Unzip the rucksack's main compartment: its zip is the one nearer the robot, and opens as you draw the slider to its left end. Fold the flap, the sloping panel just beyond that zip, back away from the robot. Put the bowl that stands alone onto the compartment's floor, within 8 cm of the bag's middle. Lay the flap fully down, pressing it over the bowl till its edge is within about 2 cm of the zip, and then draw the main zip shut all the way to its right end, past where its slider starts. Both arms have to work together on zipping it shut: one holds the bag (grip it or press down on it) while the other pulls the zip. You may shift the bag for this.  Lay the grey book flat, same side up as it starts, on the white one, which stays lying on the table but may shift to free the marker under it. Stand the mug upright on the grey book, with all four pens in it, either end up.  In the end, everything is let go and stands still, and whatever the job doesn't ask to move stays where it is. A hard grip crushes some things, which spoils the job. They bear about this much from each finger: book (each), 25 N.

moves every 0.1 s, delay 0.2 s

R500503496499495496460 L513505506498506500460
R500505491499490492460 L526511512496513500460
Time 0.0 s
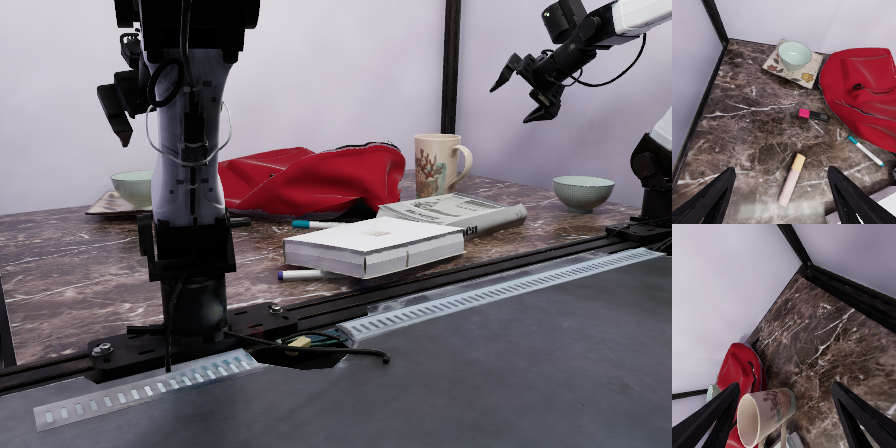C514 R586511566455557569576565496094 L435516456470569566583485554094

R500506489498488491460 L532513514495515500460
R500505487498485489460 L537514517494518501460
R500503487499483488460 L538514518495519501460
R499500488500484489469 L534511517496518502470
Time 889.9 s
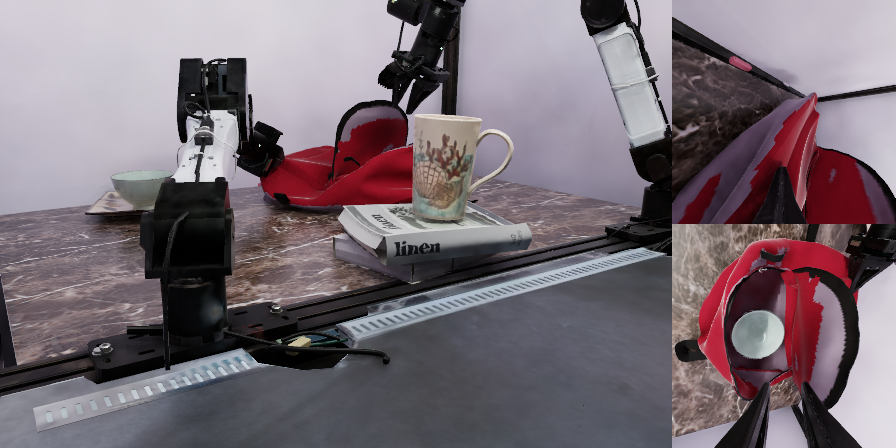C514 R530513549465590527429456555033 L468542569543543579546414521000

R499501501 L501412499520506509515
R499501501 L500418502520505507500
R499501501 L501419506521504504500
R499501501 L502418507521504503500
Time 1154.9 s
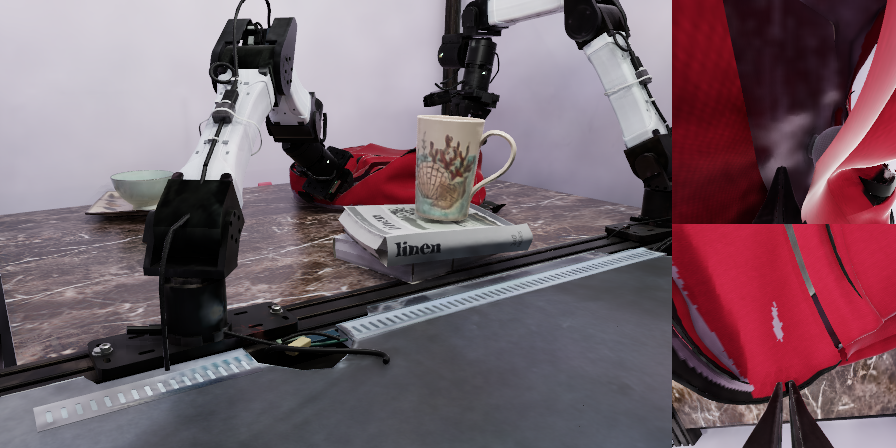C514 R566530566482598489464504593009 L505556544551564558552424538000

L496490501
L496490501
L496490501
L496490502
L496488501
L497487500
L497485499
L497483499
L497483500
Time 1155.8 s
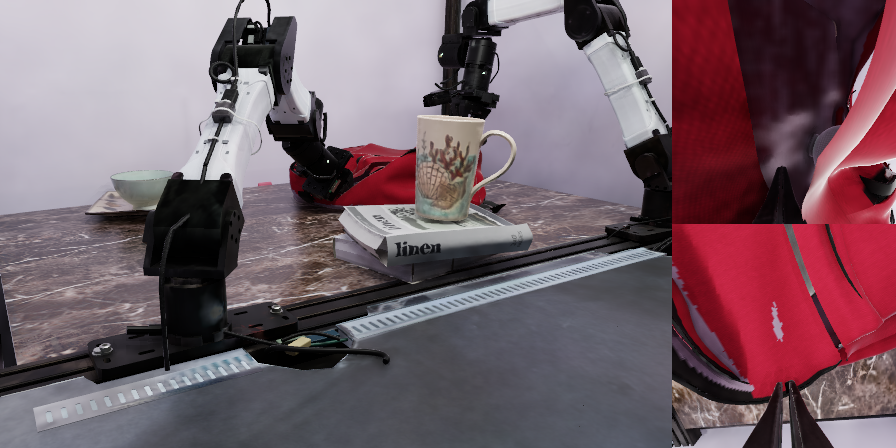C514 R566530566482598489464504593009 L505556543551564557552424539000

L497484501
L497484502503498499500
L497484503503499499500
L497484503503499499500
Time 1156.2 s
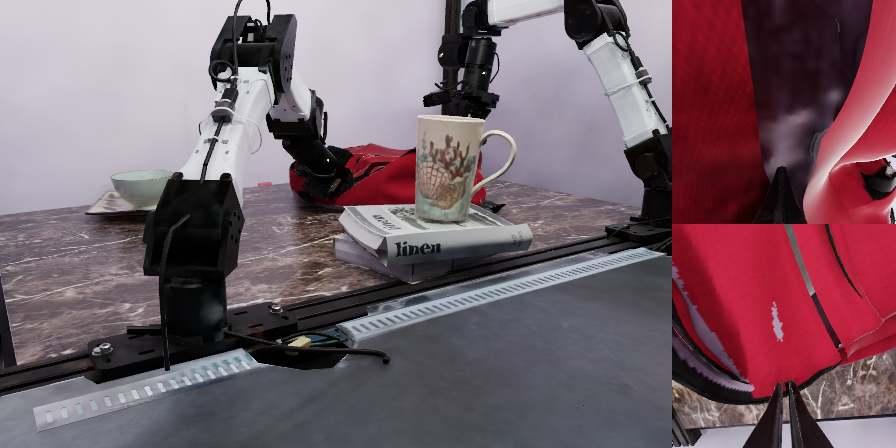C514 R566530566482598489464504593009 L505556542551565556553425540000

L498484504503499499500
L498484504503499499500
L498485504504499499500
L498485505505499499500
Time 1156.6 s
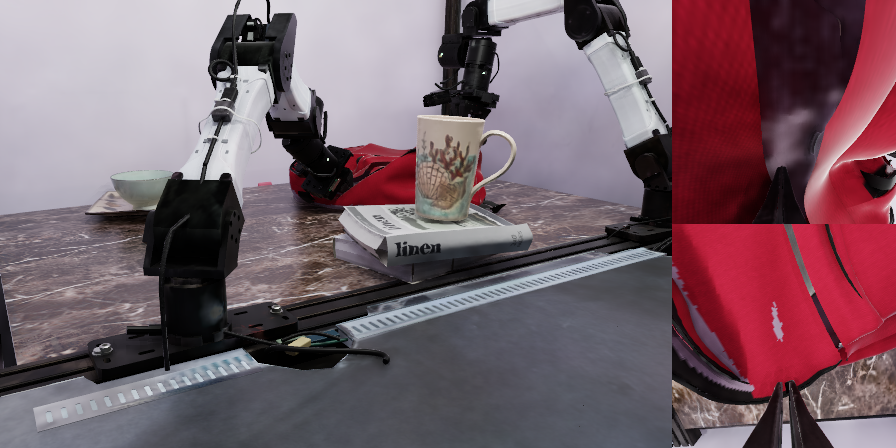C514 R566530566482598489464504593009 L505556542550566555552425541000

L499486506505500499500
L500487508505500499500
L500487509505500499500
L500487509505500499500
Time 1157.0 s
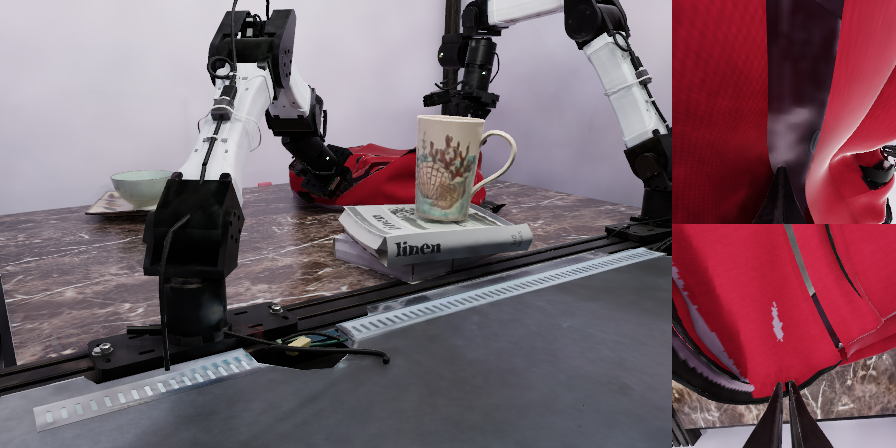C514 R565530566482598489464504593009 L504555541550567555552426543000

L500488508505500499500
L500488508505500499500
L500489508505500499500
L500489508504500499500
L500489507504500499500
L500489507504500499500
L504491504504501499500
L507493503503502499500
L507493503503502499500
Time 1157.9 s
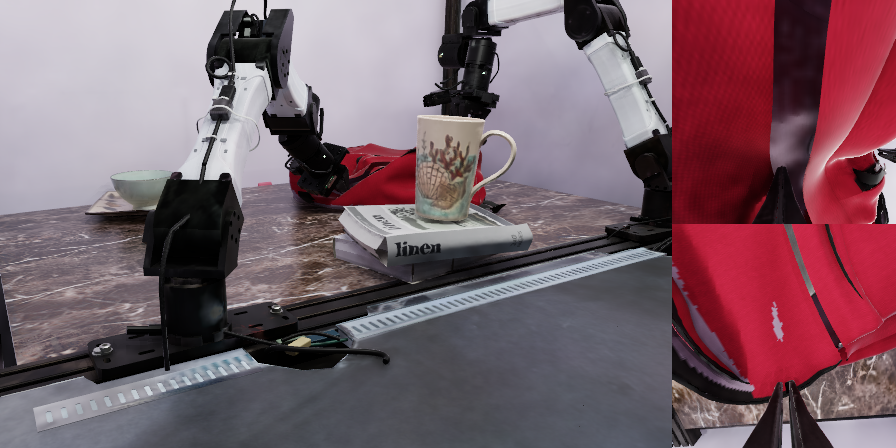C514 R566530566482598489464504593009 L502555542549566557551426543000

L507493503503502499500
L507494502503502499500
L506496501502502499500
L504497501
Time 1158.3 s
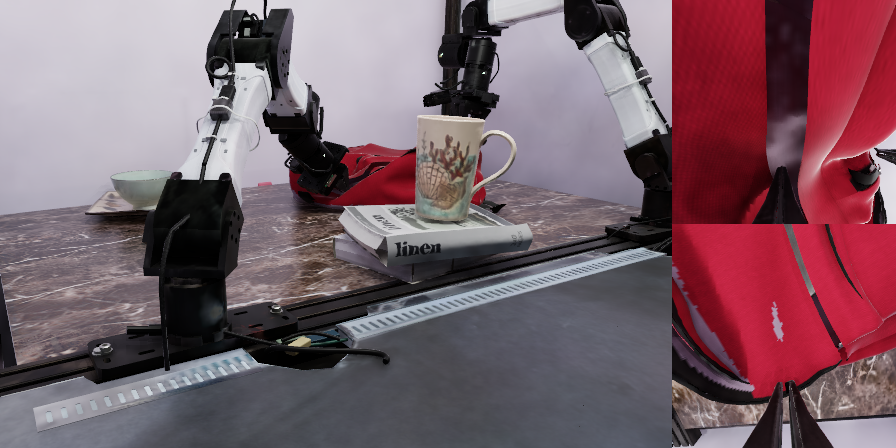C514 R566530566482598489464504593009 L502554543548566558551425542000

L503498500
L503498499
L503499499
L503500499
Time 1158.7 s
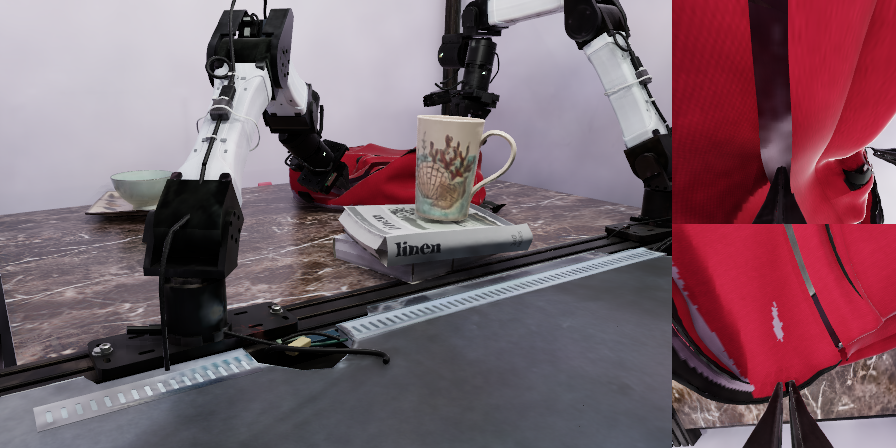C514 R566530566482598489464504593009 L502553543549565559551424541000

L502500499
hold
hold
hold
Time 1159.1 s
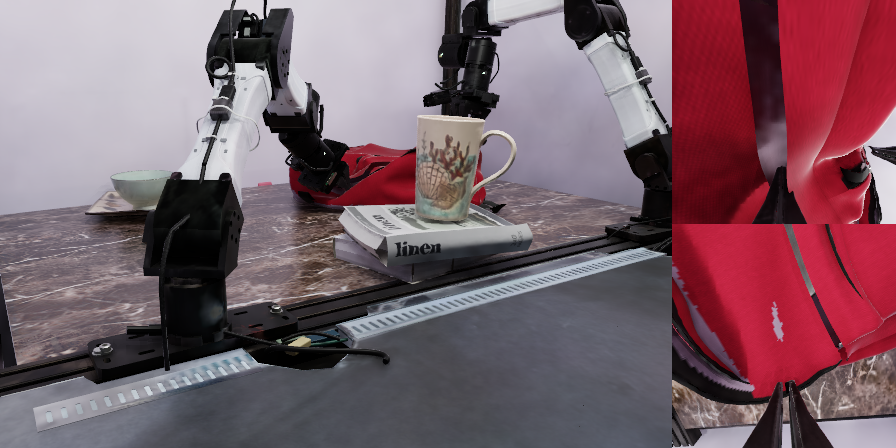C514 R566530566482598489464504593009 L503553543550564558551424541000

hold
L500498499
L501495499
L500492499
L500490499
L500492497
L500494497
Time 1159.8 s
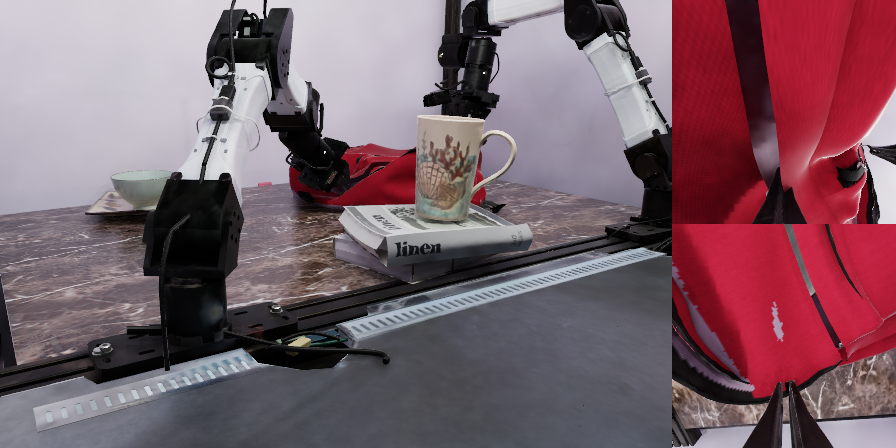C514 R566530566482598489464504593009 L503551544550564559551424540000

L500494497
L500494497
L500494497
L500494497
L500494497
L500494498
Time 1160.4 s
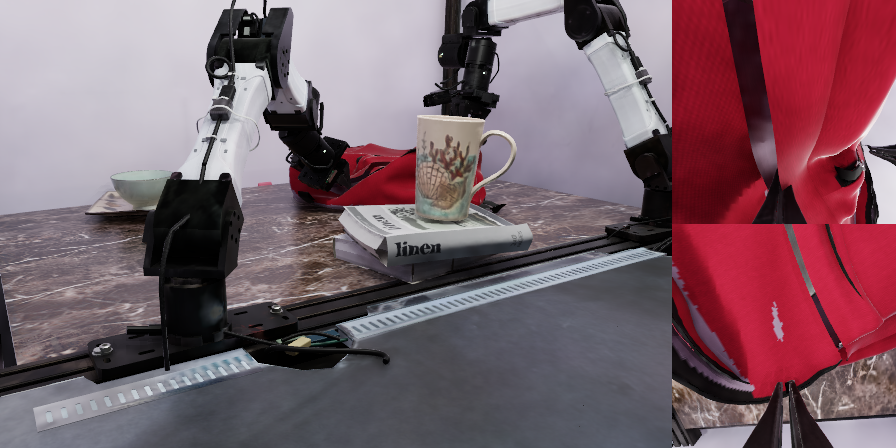C514 R566530566482598489464504593009 L503552543550565558551424540000

L501494499
L501497500
hold
hold
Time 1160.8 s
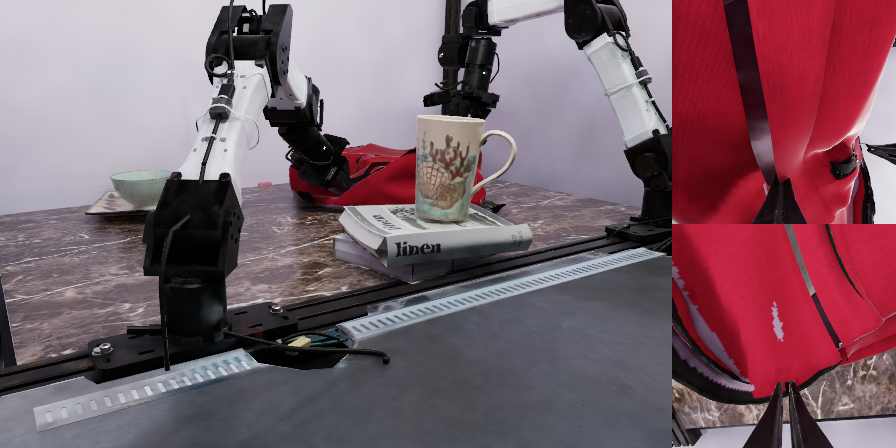C514 R566530566482598489464504593009 L503550543550565558551425541000

hold
L503503503
L505506506
L507510508
L509513511
L509515511
L510514512
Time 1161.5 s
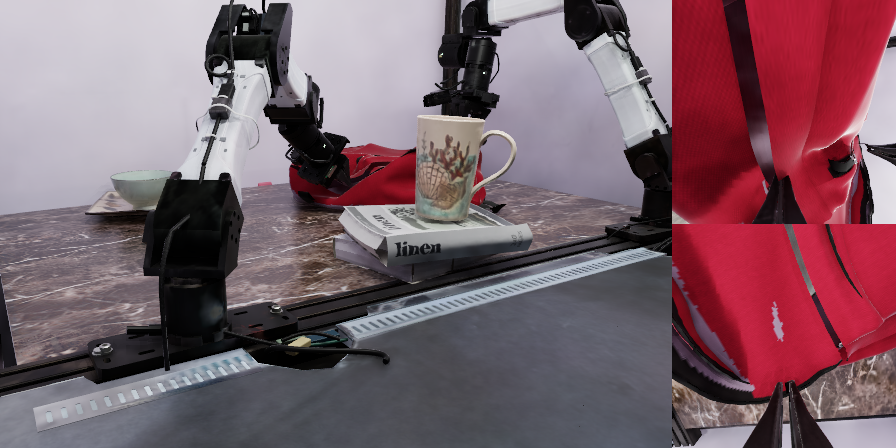C514 R566530566482598489464504593009 L503549543549566557552425542000

L511513510
L511510510
L511508509
L510505508
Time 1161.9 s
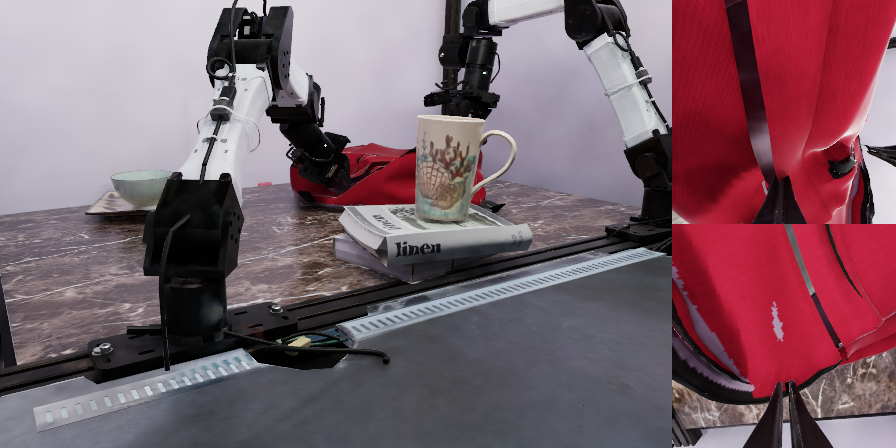C514 R566530566482598489465504594009 L503550544549566557552426542000

L511503508503500499500
L511501509503500499500
L511499509503501498500
L511499509504501498500
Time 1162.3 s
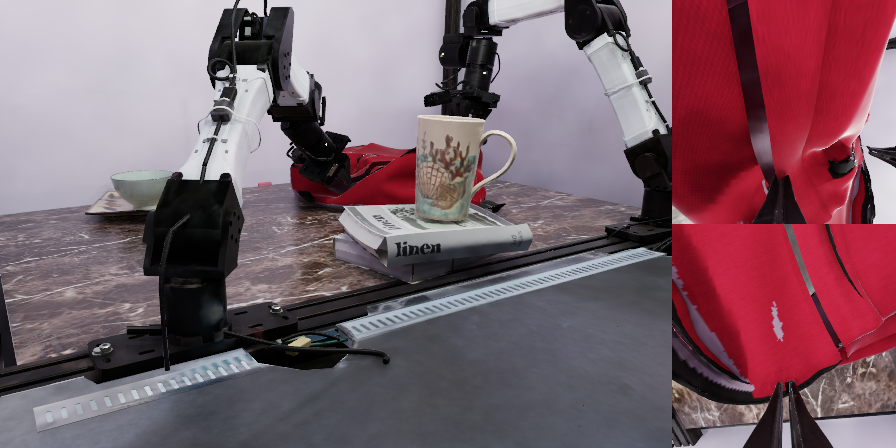C514 R566530566482598489465504594009 L503549544548567556552427543000

L511500510504501498500
L511501510505501498500
L511501510505501498500
L511501510505501497500
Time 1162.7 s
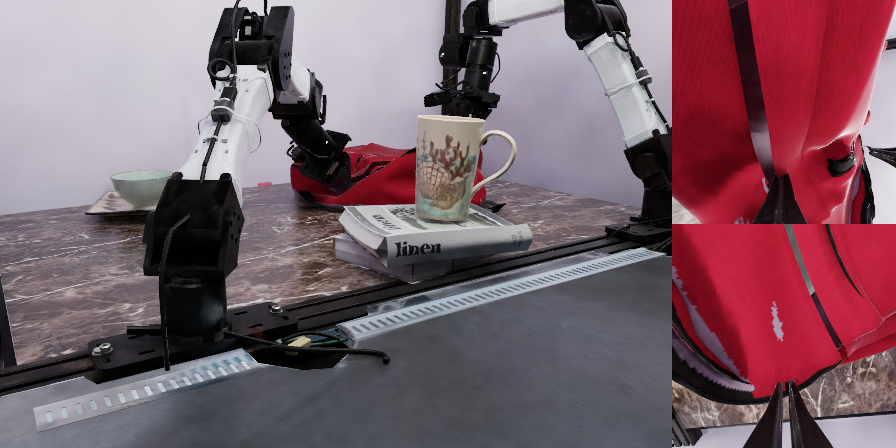C514 R566530566482598489465504594009 L503549544547568556553427544000

L511501510505501497500
L511501510505501498500
L511501510505501498500
R499501498 L509500508505501498500
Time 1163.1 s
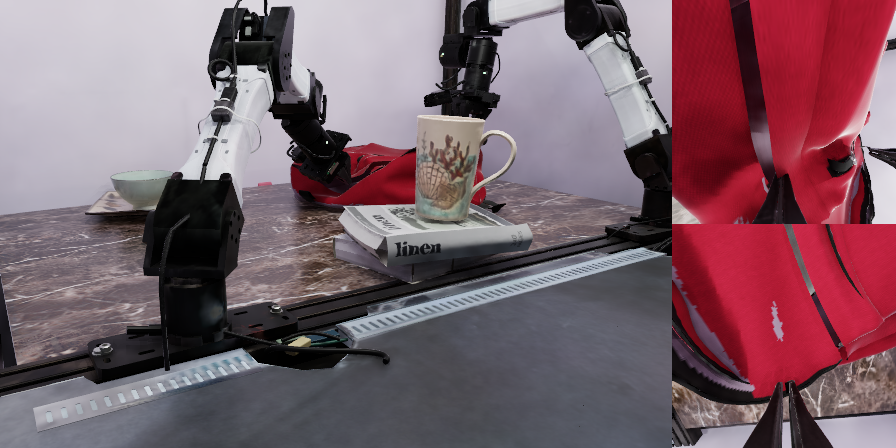C514 R566530567482598490465504594009 L503549544548568556552427544000

R498501498 L508497506505501498500
R498501497 L506494504504501499500
R497501497 L504493503503501499500
R496501496 L504494501
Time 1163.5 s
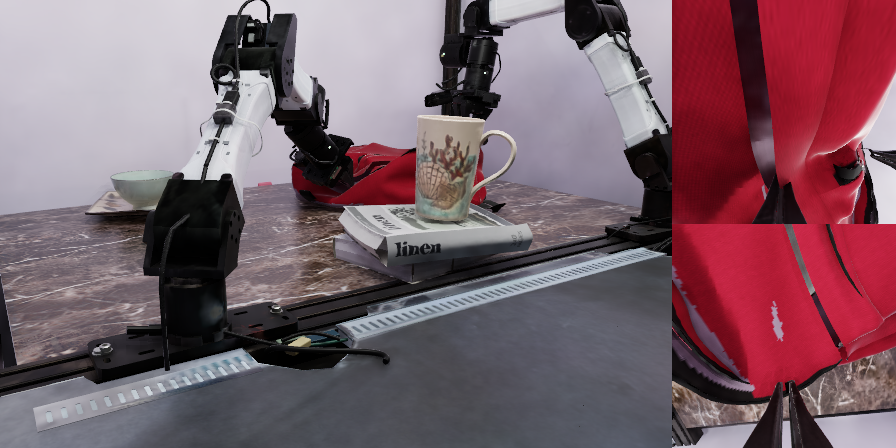C514 R567530567483598490466504594009 L505551546548566558551426543000

R496501496 L503494501
R496501496 L503494500
R496501496 L503494500
R496500496 L503495500
R496501496 L503495500
R496500496 L503495500
R496501496 L503495500
R496501496 L502495500
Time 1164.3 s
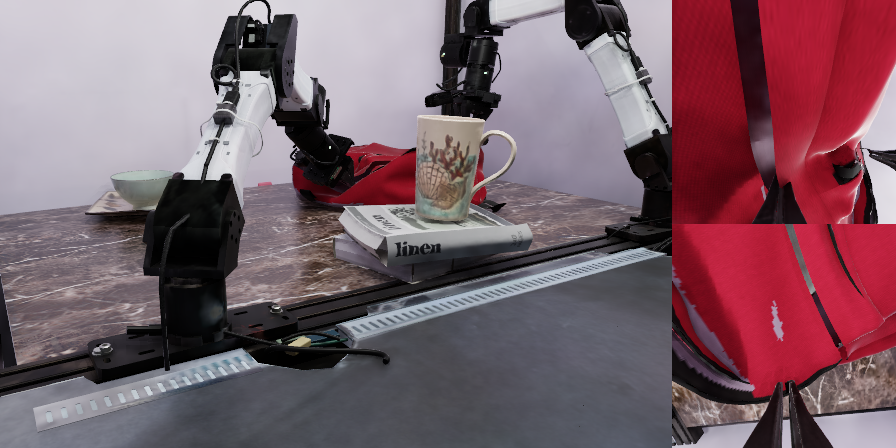C514 R567530567483598490466503594009 L505551546548566558551425542000

R496501496 L502495500
R496501496 L503495500
R496501496 L503495500
R496500496 L502495500
R496501496 L502496500
R496501496 L502496500
R496501496 L502496500
R496501496 L502496499
R496501496 L502496499
R496501496 L502496499
R496501496 L502496499
R496501496 L502496499
R496501496 L502496499
R496501496 L502497499
R496501496 L502497499
R496501496 L501497499
R496501496 L501497499
R496501496 L501497499
R496501496 L501497499
R497501497 L499502499500496500500
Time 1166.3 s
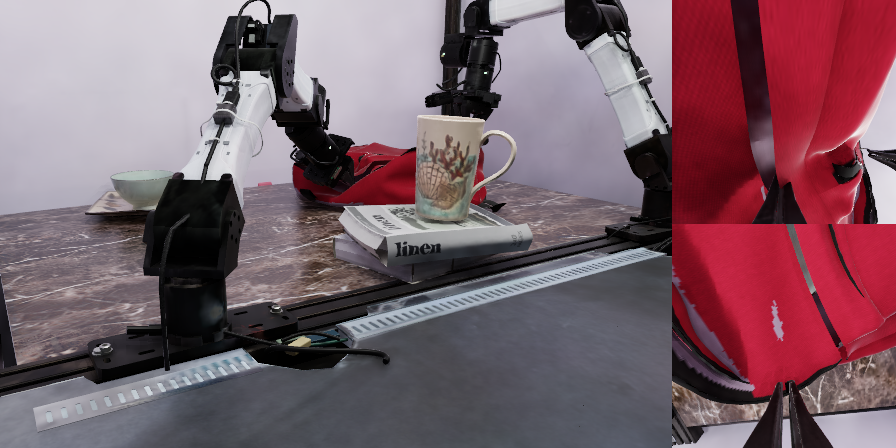C514 R567530567483598491466503594009 L505551546548565558551425542000

R498501499500499500492 L497506500500491500500
R499501500 L495511500500487500500
R500501501500500500492 L490514503499482500500
L483516505499479501500
L478518507498478501500
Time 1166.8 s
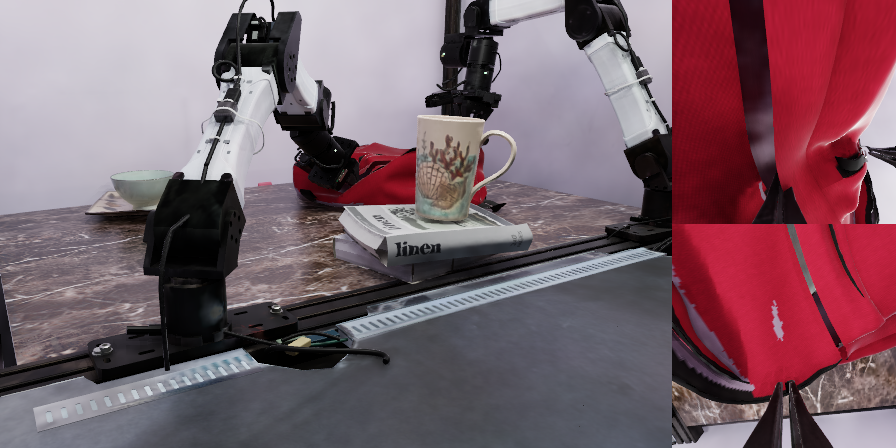C514 R567530567484598491466503594009 L508552545548563561549423542000

L475518506498480502500
L475516507497483503528
L474514507496485503528
L475511508496487503522
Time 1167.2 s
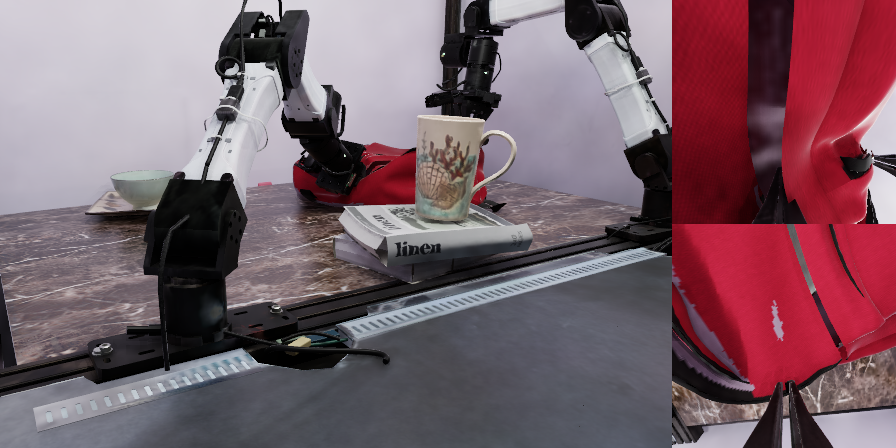C514 R567530567484598491467503594009 L510553545543561566543422545005

R497501499 L480508507496489502511
R497501498 L480507508496489502511
R496501498 L482506508496489502511
R496501499 L483505509496489502511
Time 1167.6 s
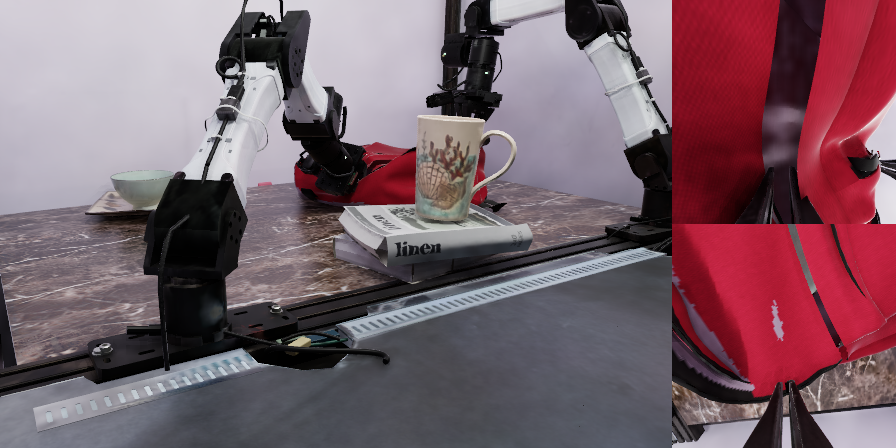C514 R568530568484598491467503594009 L509554545541562567544422545017

R497501499 L483503510496489501511
R496501499 L483503510496489501510
R496501498 L483503510496490500510
R496501498 L483504510496490499510
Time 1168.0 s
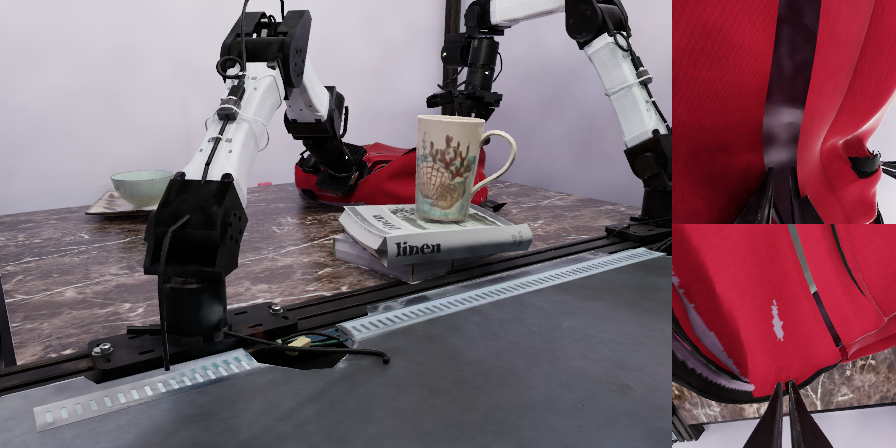C514 R568530568485598491467503594009 L509554545539563567545423545017

R496501498 L484504510496490499510
R496501498 L484504510496490499510
R495501498 L483505510496490499510
R495501498 L484506509497490498510
